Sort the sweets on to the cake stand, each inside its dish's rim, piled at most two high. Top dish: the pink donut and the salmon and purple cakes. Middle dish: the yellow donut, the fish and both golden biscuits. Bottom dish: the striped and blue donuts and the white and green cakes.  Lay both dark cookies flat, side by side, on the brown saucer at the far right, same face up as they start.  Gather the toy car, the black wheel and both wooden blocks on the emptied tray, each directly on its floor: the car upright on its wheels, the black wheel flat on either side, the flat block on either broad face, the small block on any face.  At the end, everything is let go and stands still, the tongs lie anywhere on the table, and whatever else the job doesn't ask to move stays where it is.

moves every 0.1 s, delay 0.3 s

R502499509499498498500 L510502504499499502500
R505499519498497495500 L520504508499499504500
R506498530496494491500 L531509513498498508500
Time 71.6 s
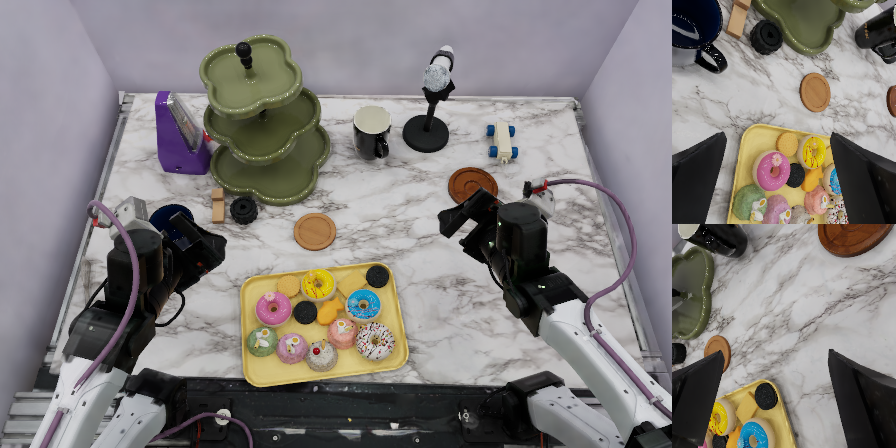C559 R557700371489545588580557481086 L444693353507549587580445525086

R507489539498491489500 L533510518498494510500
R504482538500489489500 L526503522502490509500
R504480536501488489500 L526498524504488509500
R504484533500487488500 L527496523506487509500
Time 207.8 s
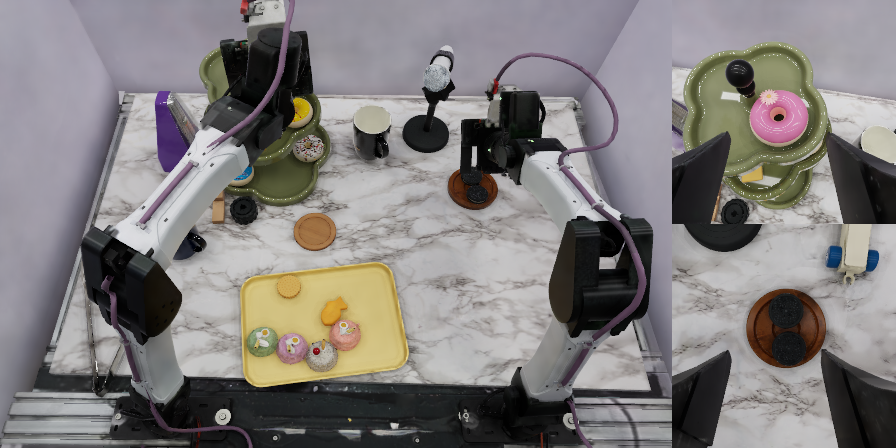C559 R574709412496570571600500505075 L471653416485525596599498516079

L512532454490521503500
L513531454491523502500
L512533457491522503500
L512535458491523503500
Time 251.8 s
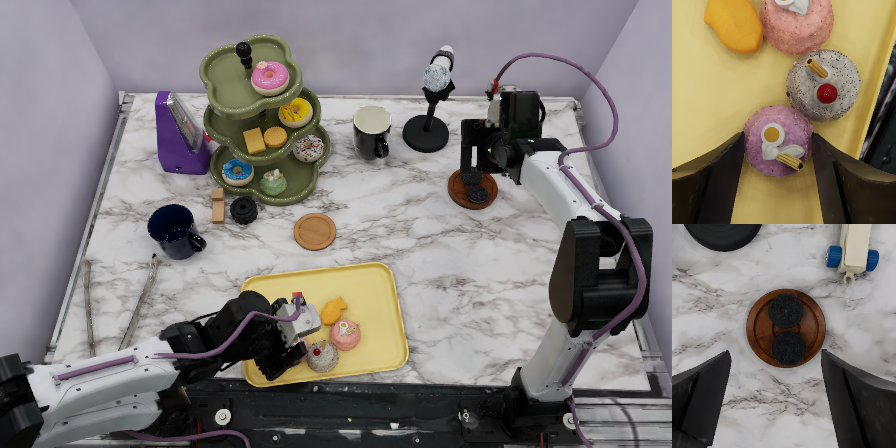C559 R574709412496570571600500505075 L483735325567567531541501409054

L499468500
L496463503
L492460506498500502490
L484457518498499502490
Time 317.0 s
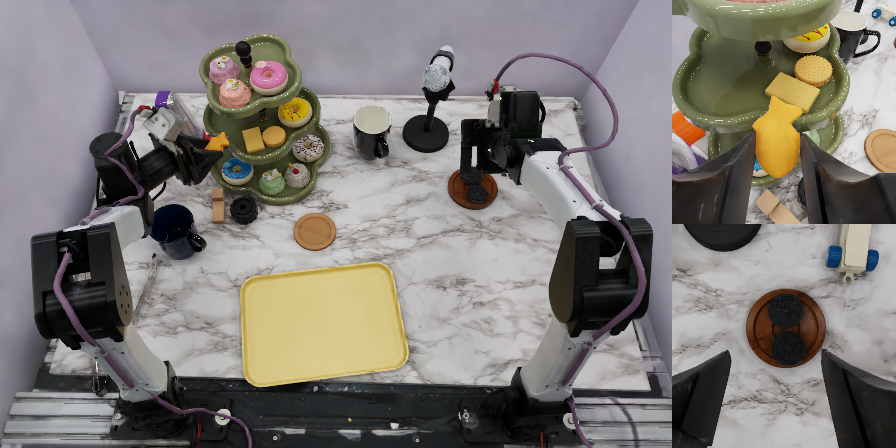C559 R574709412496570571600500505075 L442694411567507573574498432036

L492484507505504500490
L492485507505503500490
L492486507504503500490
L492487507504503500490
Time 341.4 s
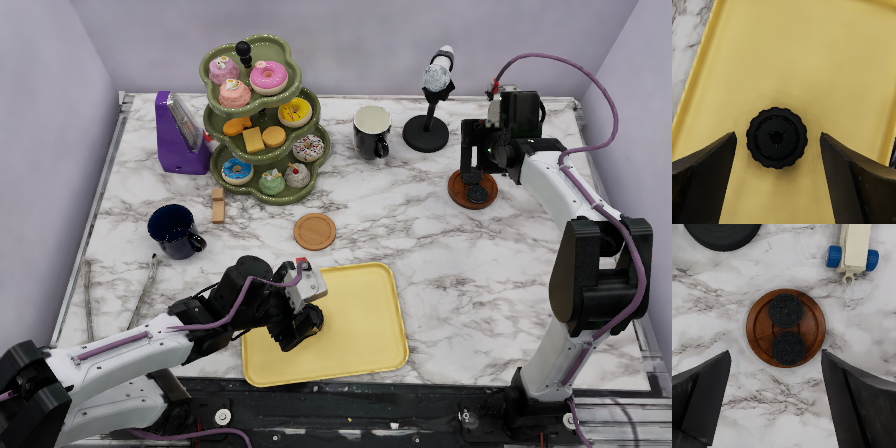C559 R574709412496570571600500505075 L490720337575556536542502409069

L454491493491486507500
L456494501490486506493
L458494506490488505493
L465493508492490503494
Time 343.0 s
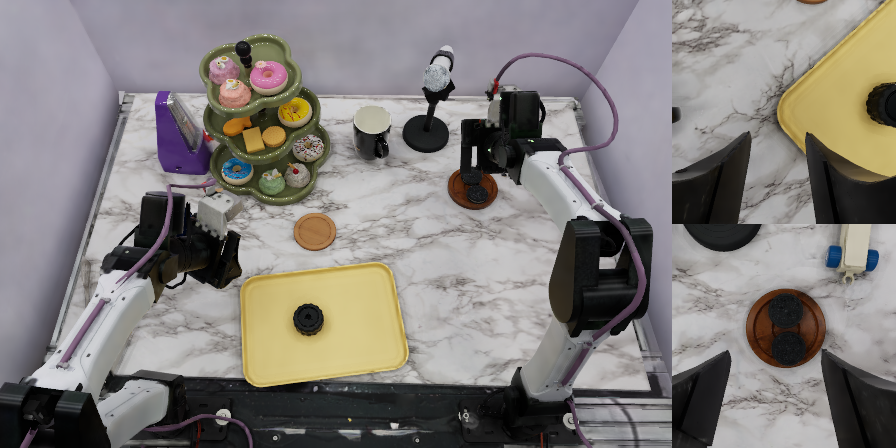C559 R574709412496570571600500505075 L452715358546573551583485447045

L483495557501481499500
L483495556501481499500
L484496554501482499500
L483497554501483498500
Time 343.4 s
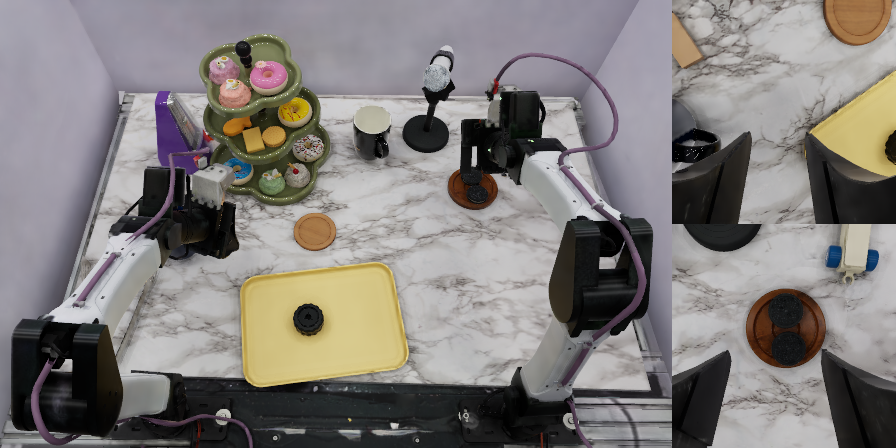C559 R574709412496570571600500505075 L449717372539575554590482460044

L483498553501483498500
L485497543502486499500
L485498543502487499500
L486499541502487499500
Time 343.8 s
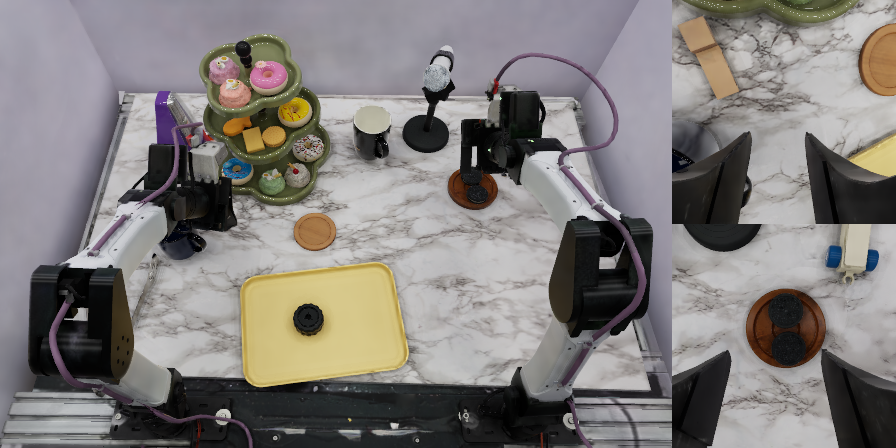C559 R574709412496570571600500505075 L445720386531576556595480475044

L487497538502489499500
L486499534502490500500
L487498528502491500500
L487497528503492500500
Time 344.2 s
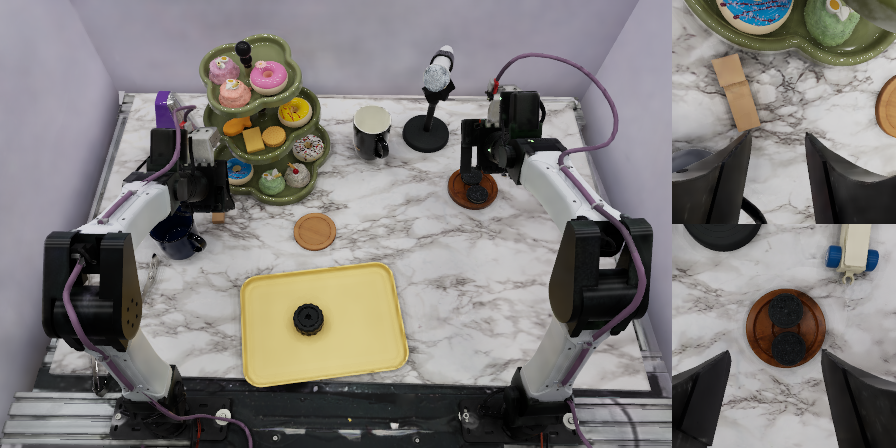C559 R574709412496570571600500505075 L442723396527577558596478485044

L488497526503493500500
L490496521503494501500
L491495519503495501500
L491494518503496501500
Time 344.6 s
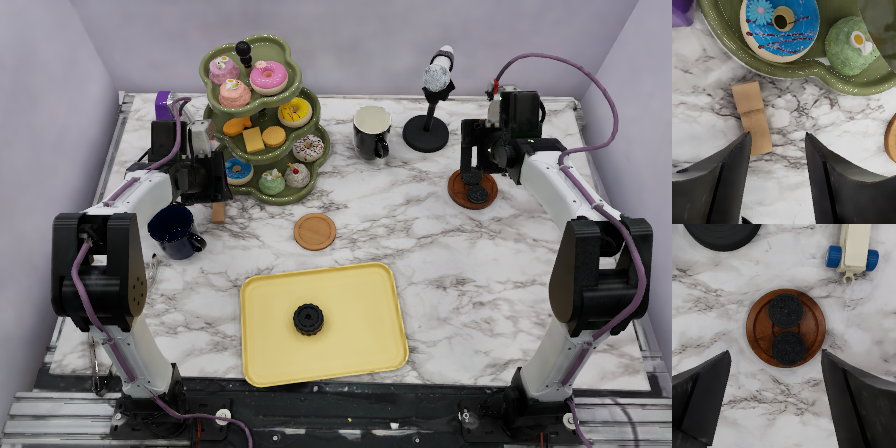C559 R574709412496570571600500505075 L440725402524578558597476492044

L491494519503496501500
L490495518503495501500
L491496517503495501500
L492495515503496501500
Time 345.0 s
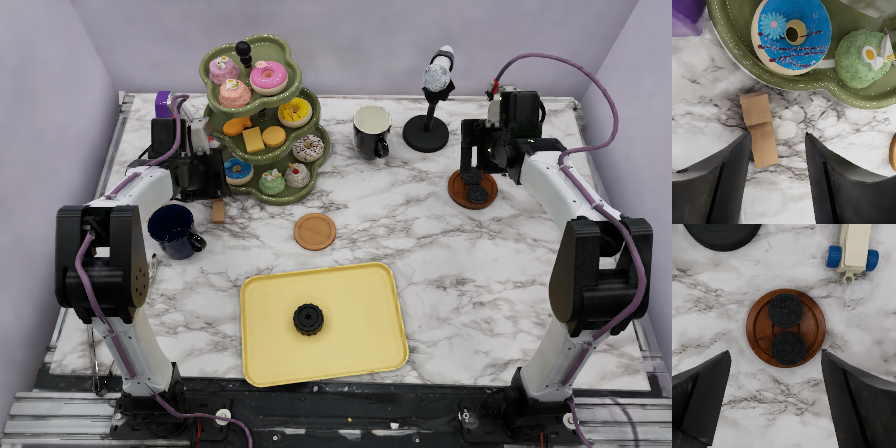C559 R574709412496570571600500505075 L438727406523578558597476495044

L493493514503497501500
L494491513503497501500
L494490512503497501500
L495490511503498501500
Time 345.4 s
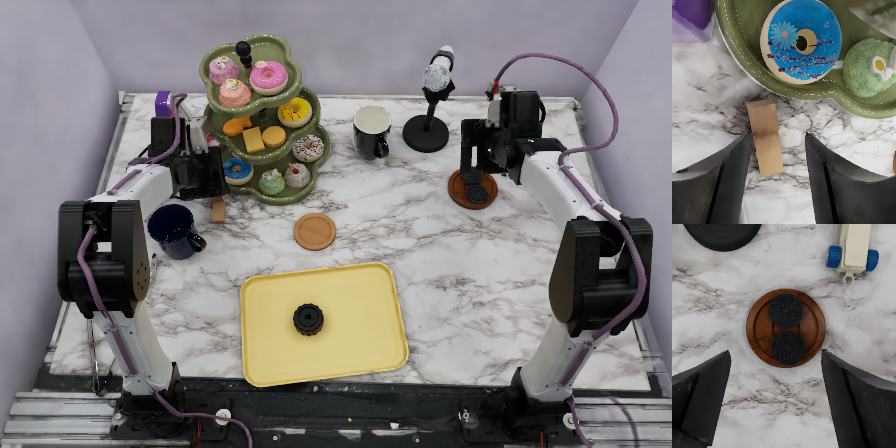C559 R574709412496570571600500505075 L438728407522578558597476497044

L495491510503498501500
L495493508502498501500
L497497504
L498499502
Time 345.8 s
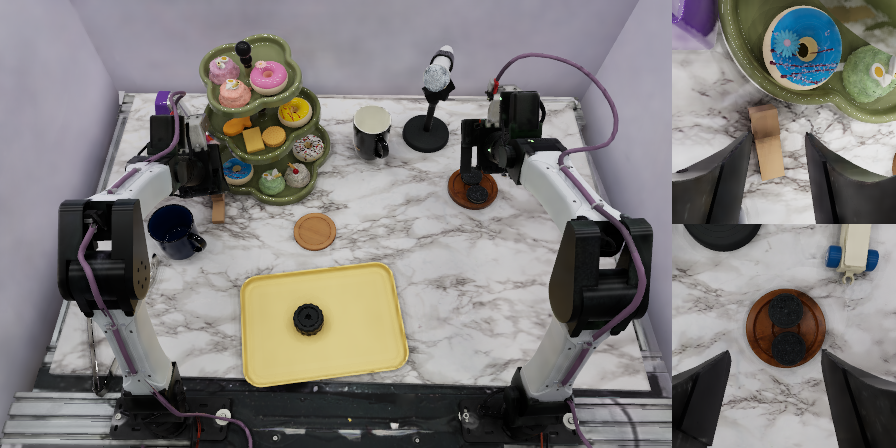C559 R574709412496570571600500505075 L437727408521577560597476497044

hold
hold
hold
hold
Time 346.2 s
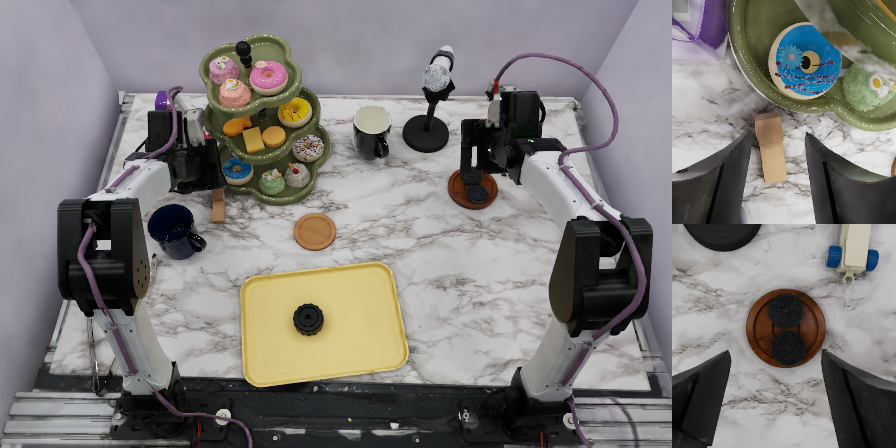C559 R574709412496570571600500505075 L436726410520577561597476498044

L500507499500499500500
L500514500
L500515499
L500512498
L501509496
L501511495
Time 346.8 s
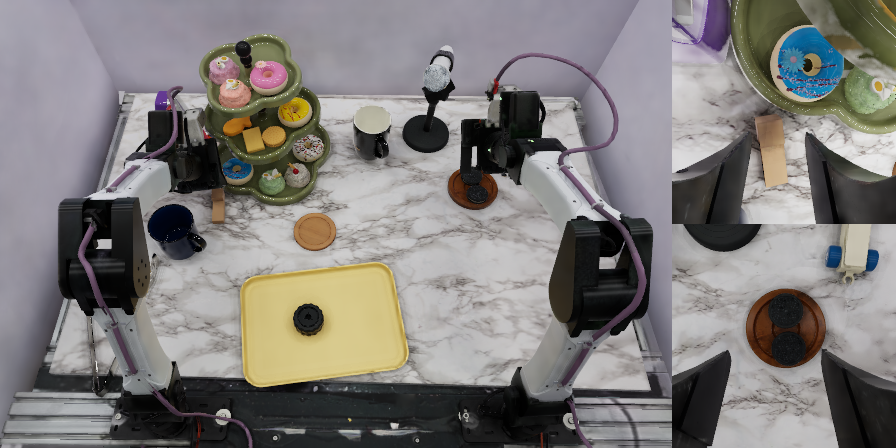C559 R574709412496570571600500505075 L436727411519576562597477499044

L501515495
L501517495
L501517494
L501517494
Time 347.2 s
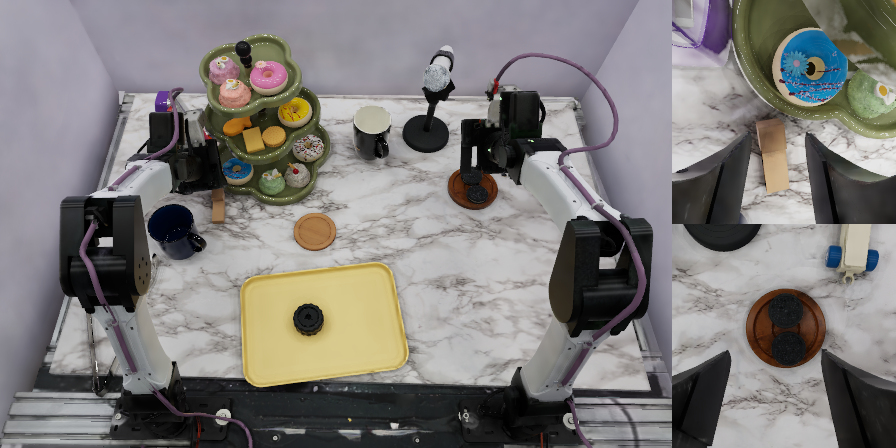C559 R574709412496570571600500505075 L436728412519576562597477499044

L501516495
L501516495
L501517495
L501516494
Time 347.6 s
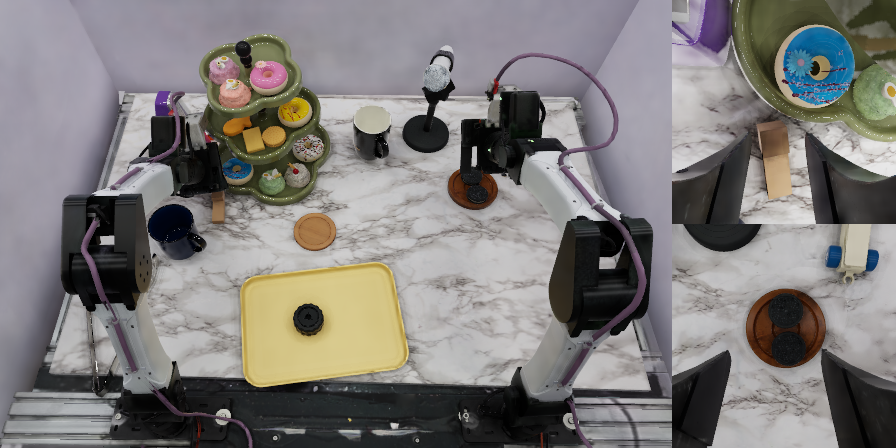C559 R574709412496570571600500505075 L436730412519576562597477499044

L501513494
L501511494
L501509494
L501509494
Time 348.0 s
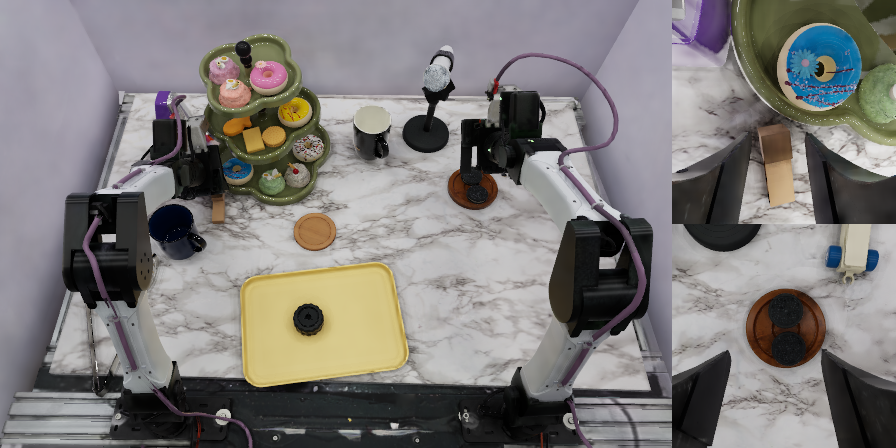C559 R574709412496570571600500505075 L436733412519576562597477499044

L501508494
L501504497
hold
hold
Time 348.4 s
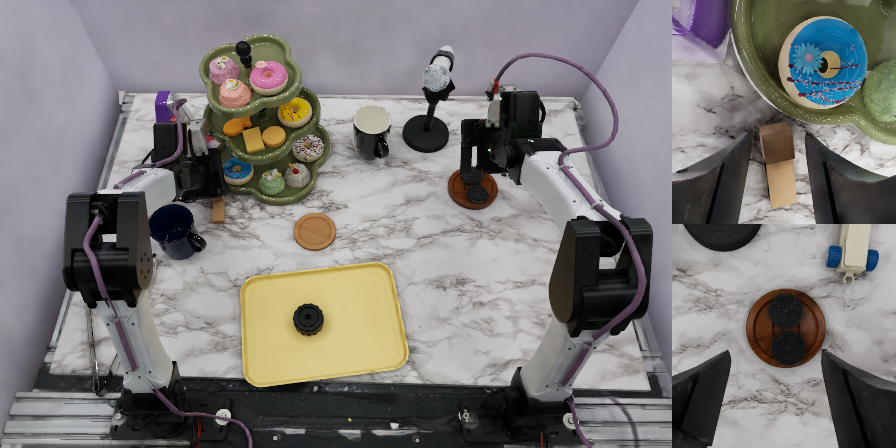C559 R574709412496570571600500505075 L436734411519576562597477499044

L500500500500500500460
L500501499500500500460
L500501499500500500467
L501502497499500500476
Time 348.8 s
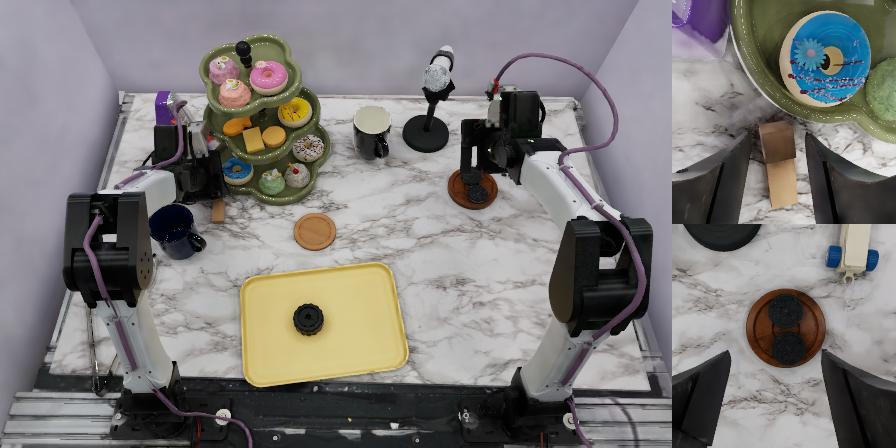C559 R574709412496570571600500505075 L436735410519576562597477499039

L500502497498500500476
L500502497498500500477
L500502497
L500502497
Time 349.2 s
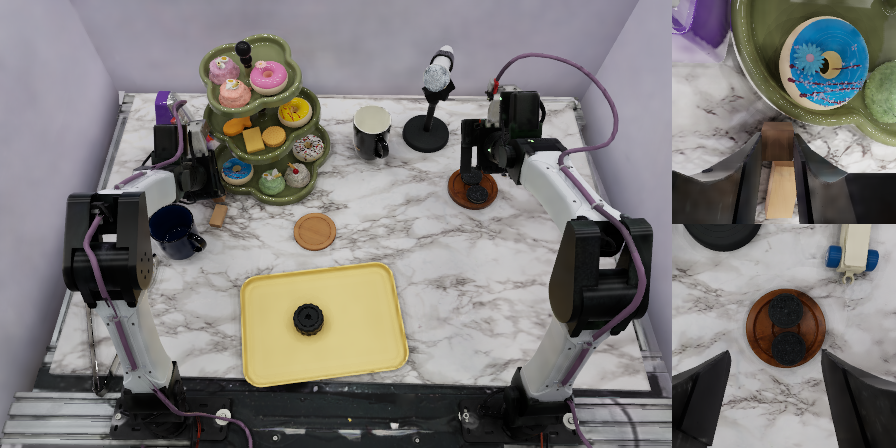C559 R574709412496570571600500505075 L436734411519576563597477499024

L500502496
L500502497
L500502497
L500502497
L500502497
L500502497
L500502497
L500502497
L500502497
L500502497
L500502497
L500501498
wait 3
L500496499
L500491499
L500485499
L500478500
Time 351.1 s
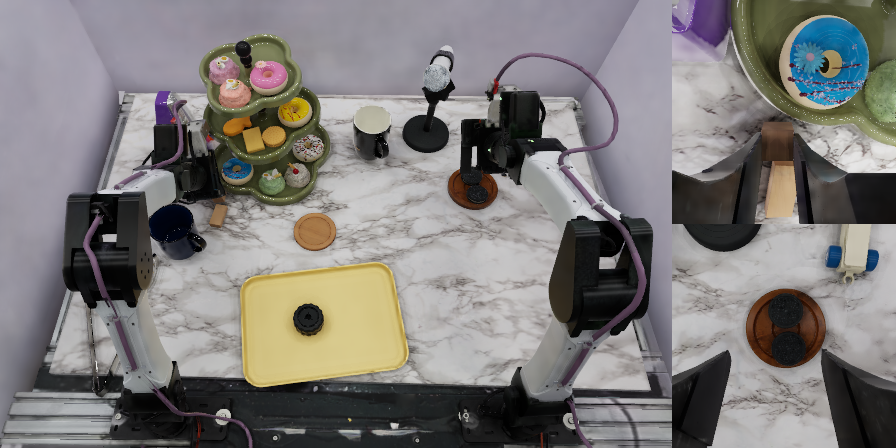C559 R574709412496570571600500505075 L436734411519576562597477499024

L500466500
L500452502504500500490
L500440499507500500490
L500427499511500501490
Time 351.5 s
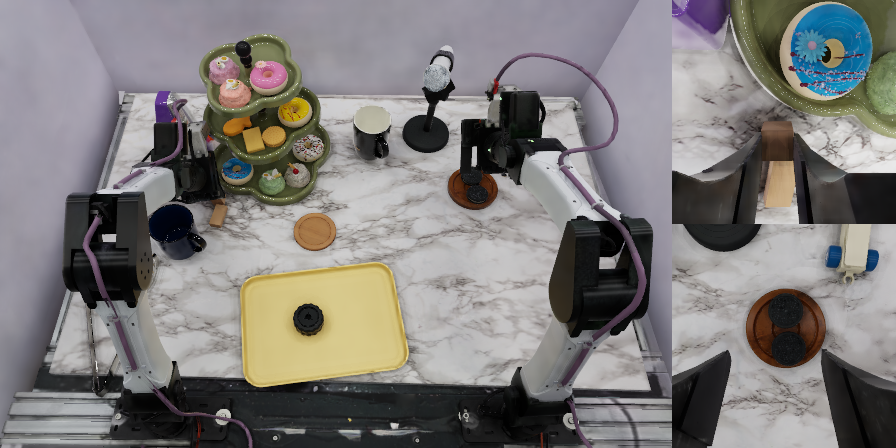C559 R574709412496570571600500505075 L436734408519579558597476501024

L501428491514502501490
L501435484514504502490
L501448483513505502490
L504466474510509503490
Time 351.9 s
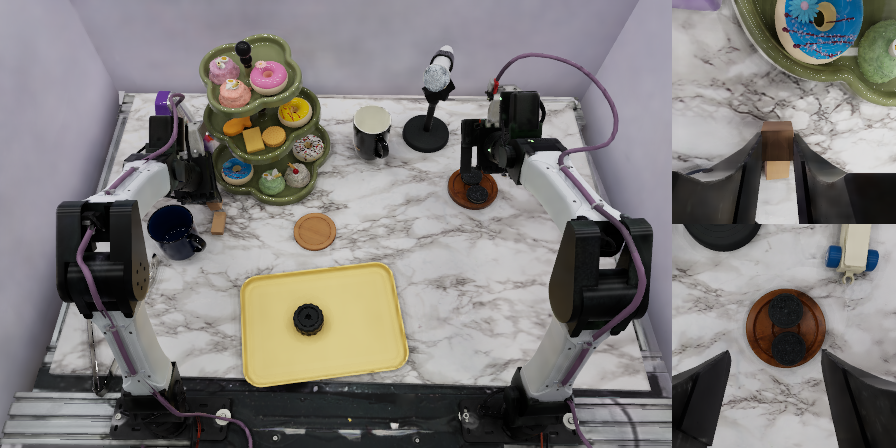C559 R574709412496570571600500505075 L436727402519583552597476502024

L507477470509511504490
L509480466509514504490
L508479481510512503490
L512477484512514503490
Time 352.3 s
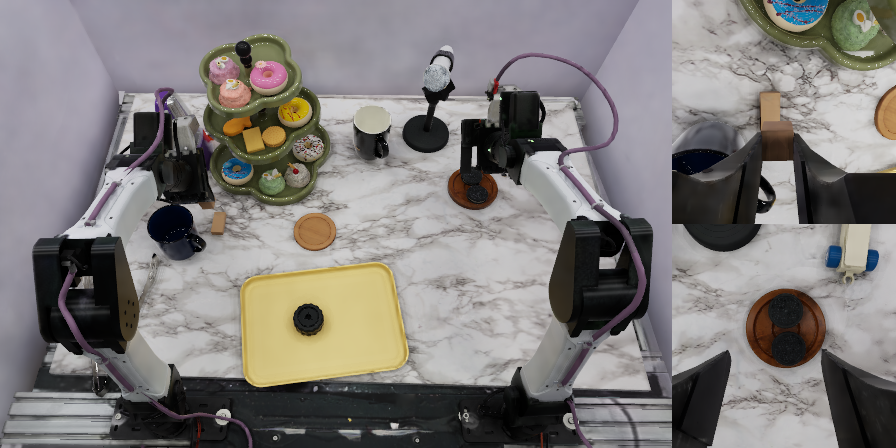C559 R574709412496570571600500505075 L436715392519582554598478499024

L516482483512516503490
L521488473511518504490
L528488471512520504490
L532488475513521504490
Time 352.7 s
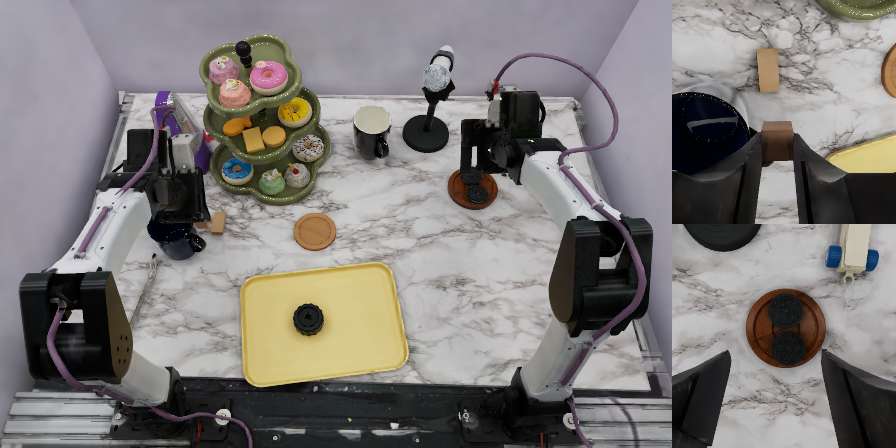C559 R574709412496570571600500505075 L436714379521583552598482490024

L535491478513521504490
L525491491512515503490
L527495494512514503490
L529497497513513503490
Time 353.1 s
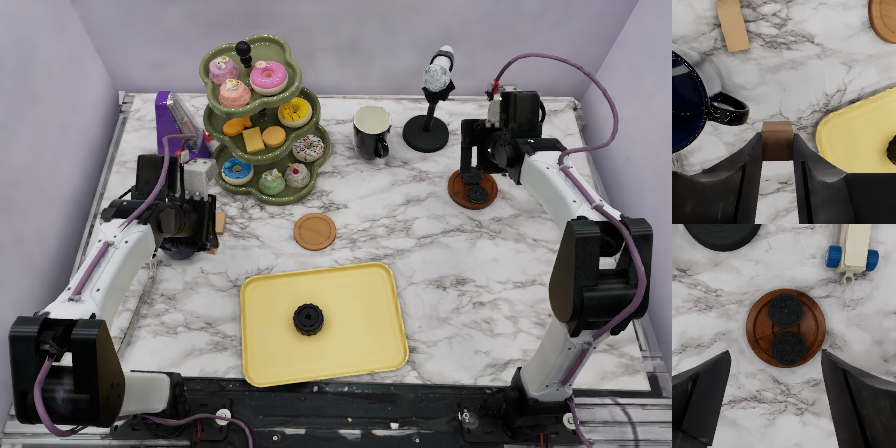C559 R574709412496570571600500505075 L443714367525583549596485476024

L537501492513516504490
L530495502514512502490
L529495506516511501490
L530497508517509499490
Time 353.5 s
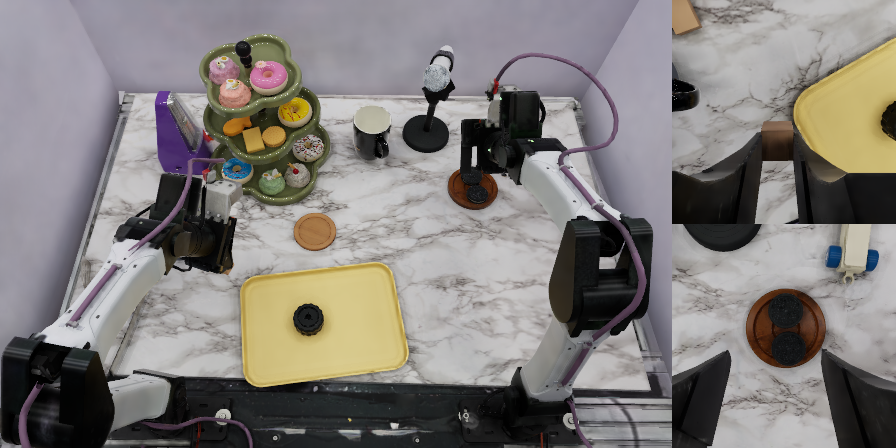C559 R574709412496570571600500505075 L451718358529585544592488462024

L535501503516511499490
L529495509515508497490
L526492513516505496490
L523492515516503495490
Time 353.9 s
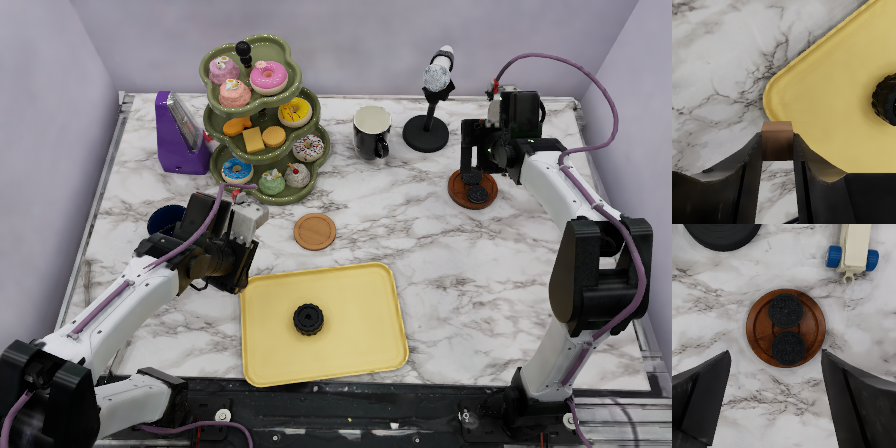C559 R574709412496570571600500505075 L459723350531586540585494447024

L524495510515503495490
L524493510514503494490
L521489515514501493490
L520488516513501492490
